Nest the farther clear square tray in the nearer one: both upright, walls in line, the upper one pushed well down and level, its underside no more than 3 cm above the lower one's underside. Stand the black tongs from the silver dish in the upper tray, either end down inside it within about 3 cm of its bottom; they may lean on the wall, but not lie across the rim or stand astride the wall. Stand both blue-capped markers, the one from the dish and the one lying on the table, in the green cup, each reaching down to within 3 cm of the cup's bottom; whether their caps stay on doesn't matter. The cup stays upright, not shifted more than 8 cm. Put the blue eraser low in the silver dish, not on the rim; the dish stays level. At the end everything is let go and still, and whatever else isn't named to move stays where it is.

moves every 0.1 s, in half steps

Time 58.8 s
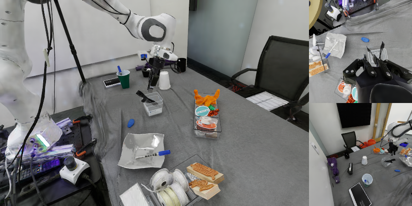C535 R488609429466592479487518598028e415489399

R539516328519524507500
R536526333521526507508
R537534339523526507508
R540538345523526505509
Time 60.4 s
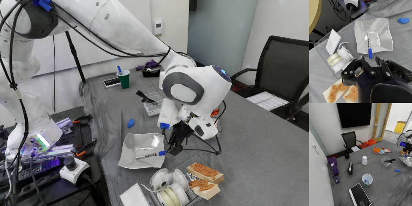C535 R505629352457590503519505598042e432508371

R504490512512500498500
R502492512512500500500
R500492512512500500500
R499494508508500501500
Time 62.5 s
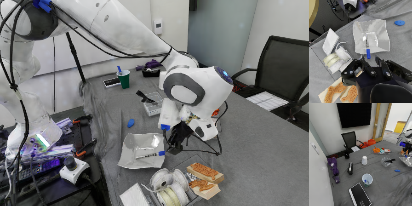C535 R505630354456589508518500598042e432509371

R497540505
R498540502
R500534500
R500526498
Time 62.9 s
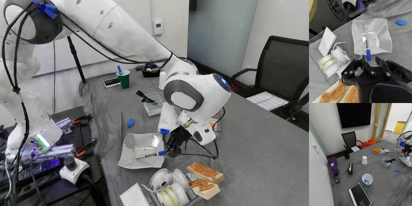C535 R503634355455589508518500598042e433511370

R500516498497498494500
R500510498497498494500
R500506498497498494500
R500506498497498494500
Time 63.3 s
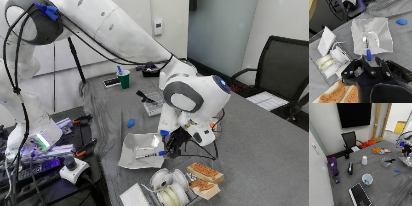C535 R503635355455589508518500598042e434511370

R500506498497498494460
R496504499497498496460
R494502499498498498461
R494496499498498500470
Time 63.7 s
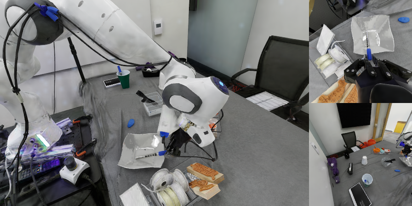C535 R504637355456590508518500598019e434511370

R496492499498498500480
R496492499498498500483
R497494496498498500483
R497496494498498500483
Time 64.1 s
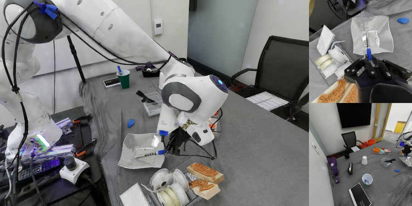C535 R503636355456590507518500598018e433510371

R497498494
R499500496
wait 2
R500488500
R500472502
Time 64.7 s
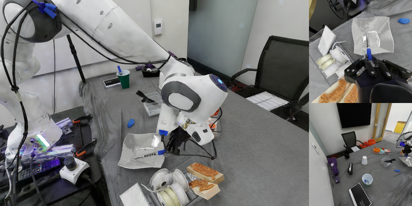C535 R503635355456590507517501599018e433509371

R493442519
R483414537
R464394574
R449382607
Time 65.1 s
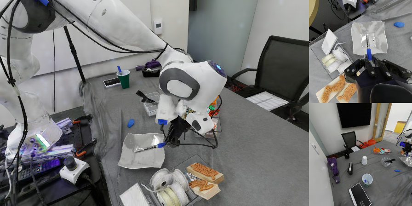C535 R504628358458591505515501599018e430505373

R436386639502504502490
R427394660504504499490
R418408672507502493490
R415418674510502488490
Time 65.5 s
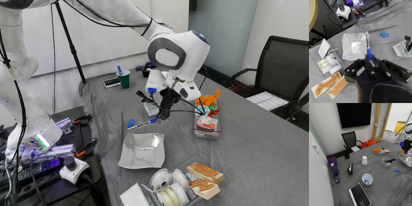C535 R496611381460591504511500599018e417490381

R419430674511500480490
R420436670512498474490
R424442667514494470490
R423444665515492465490
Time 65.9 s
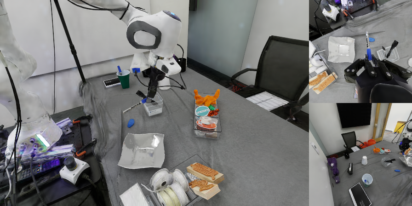C535 R487603403469595507505495600018e403480387

R425446665515490463490
R427446662513490462490
R429448662513490462490
R431450662513490462490
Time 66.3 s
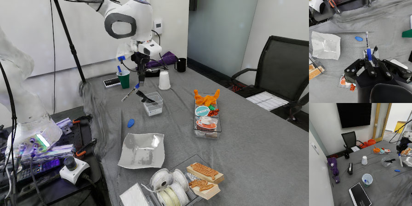C535 R477595431490599511491488599018e383473392

R433452664511490462490
R435454663511488462490
R437456663509488464490
R439456665509488464490
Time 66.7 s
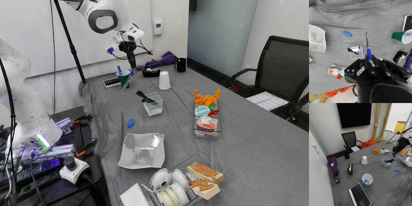C535 R468588456509599514477488597018e370471394

R443458664509490464490
R447460661507488463490
R449462661503488463490
R451464663503488463490
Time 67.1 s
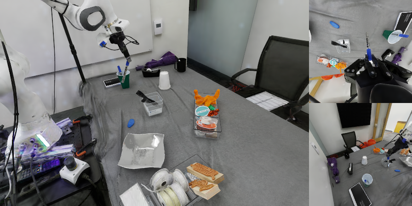C535 R458582480528594518465492594018e364471396

R452466669503490465490
R457464676504492469490
R463468685504494475490
R470472692506496483490
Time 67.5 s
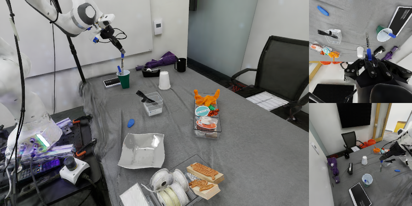C535 R447577503545587520456503590018e365472400

R477488687507500493490
R485500682506504499490
R499518646507508505490
R507534614505510509490
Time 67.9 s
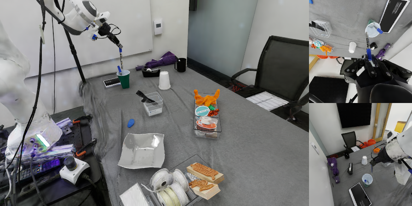C535 R441577525550584522453505588018e379475406

R515536575504510512490
R519532550503510510490
R521516533503510506490
R520504523503512504490
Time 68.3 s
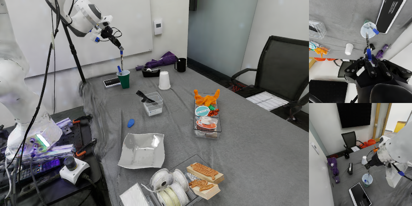C535 R441582530547585523452503588018e388478410

R519496519502512502490
R519492517502510502490
R519492517502510502490
R519492517502510502490
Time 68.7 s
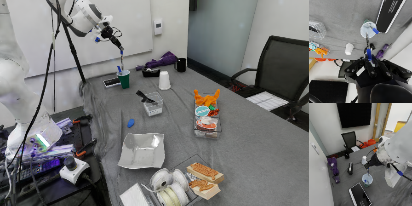C535 R442582530548585522454503589018e389479410

R516494516502508502490
R510498515502506502490
R505502509
R501502504
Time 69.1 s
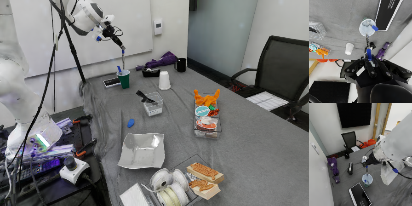C535 R444581532548585522457501590018e392480411

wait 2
R497496496
R499496496
R499496496
R501496496
R501496496
R501496496
R501496496
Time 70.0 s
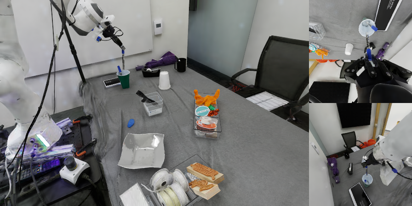C535 R443582533547585522457501590018e392480411

R499496496
R499498496
R499500494
R499502494
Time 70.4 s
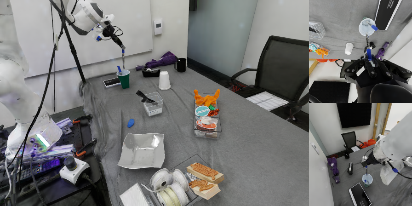C535 R444581533548585522457501590018e392480411

R499504494
R497504496
R497504496
hold
hold
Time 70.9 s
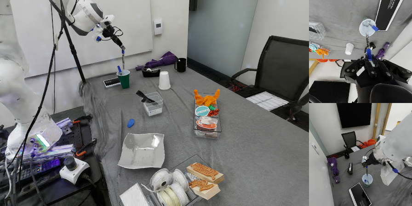C535 R444581532548585521457502590018e392480411

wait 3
R501512504
R503524508
R506552511
R505580518
R501608520
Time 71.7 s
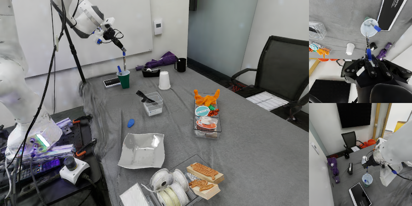C535 R445586531550584520458504591018e393481413

R499624522503498508490
R498628525505498507490
R500624526505498507490
R500610530505498507490
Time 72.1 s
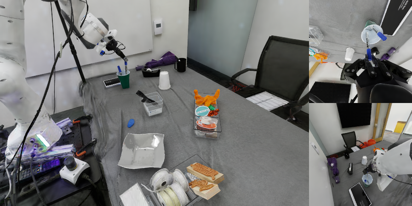C535 R445603530550585519458504591018e400487418

R501594532505498507490
R499568533507498505490
R498550531507496505490
R496530527507496503490
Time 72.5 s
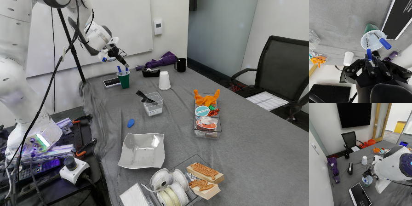C535 R445613530549585519458504591018e404491422

R495518523507498503490
R495510523507498503490
R495510523507498503490
R495510523505498503490
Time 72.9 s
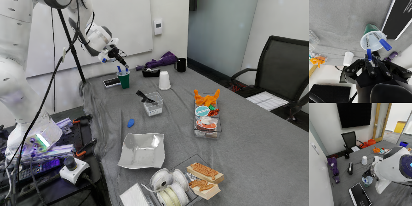C535 R445614530549585519458504591018e404492422

R497510523505498503490
R497510523505498503527
R497510523505498503527
R497510521505498503527
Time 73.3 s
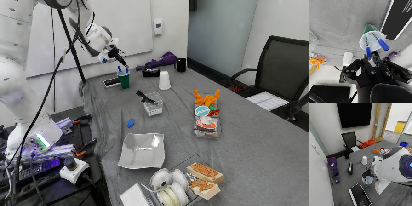C535 R445614531549585520458503591030e405492422

R498508516505498503519
R499508510503498504510
R501504506
hold
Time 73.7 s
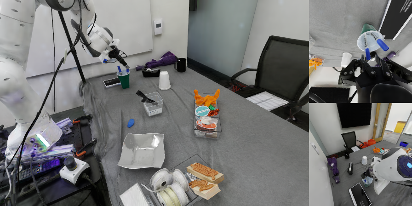C535 R445615533547585522457500590045e406493423

hold
R500496498
R499496496
R499496496
R499496496
R499496496
R499496496
R499496496
R499496496
R499496496
R499496496
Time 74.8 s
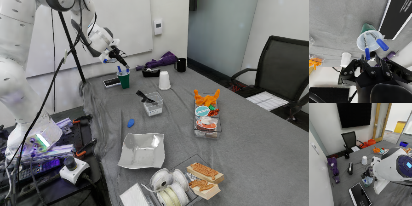C535 R445615534547585522457500590045e406494423

R499498496
R499498496
R499500494
R497500494
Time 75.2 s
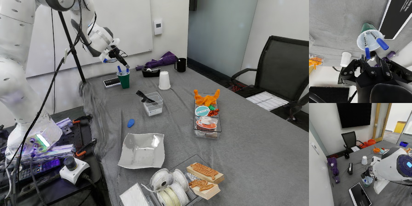C535 R445615534547585522456500590045e406493423

R497502494
R497502496
R497502496
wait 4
R495486497
R491472495
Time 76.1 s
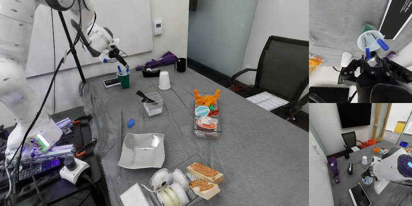C535 R444614533547585522456500590045e405492422

R478446477
R470424460496498501500
R460428423492492501500
R456438391488488502500
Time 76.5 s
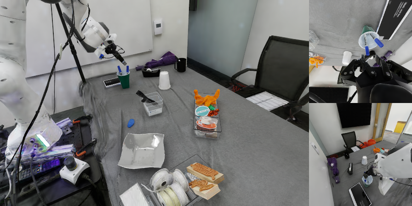C535 R441607531545586523455500589045e401487418

R459472359481480505500
R464500336475472508500
R472526326471464510500
R480540325470458513500
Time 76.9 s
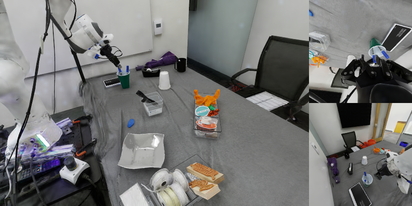C535 R435606507536591518441507580045e388477407

R487550330470456515504
R492552339472454514500
R498554349474452516507
R501556356476452516500
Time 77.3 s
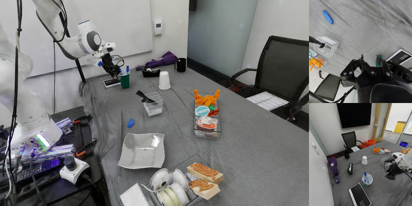C535 R434615483524596511423512563051e381474402

R505558358478450517508
R509562357481448519500
R517566356483448523507
R521570355483448525500
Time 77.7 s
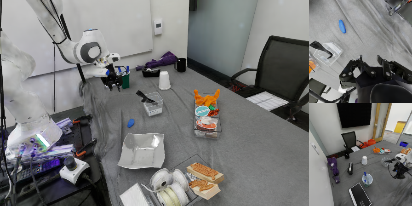C535 R436624459513599504409510540059e381474400

R529574356487452522506
R532580360491458524500
R543582364495470519500
R556582370498480514500
